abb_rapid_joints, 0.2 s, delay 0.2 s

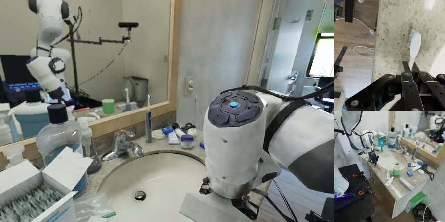R joints -6 11 26 -151 -56 145 146, 367 97 23, 8 -35 -93, 97 24 -1, 7. Camera 239 441 409, 68 -65 -33, -68 -73 4
MoveAbsJ [-6.2,11.3,26.3,-151.4,-56.2,145.4,146.3], vmax, fine, tool0;
g_MoveTo 7.5;

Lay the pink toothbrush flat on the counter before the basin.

MoveAbsJ [-6.1,11.6,26.3,-152.0,-56.8,147.4,146.9], vmax, fine, tool0;
g_MoveTo 0.1;
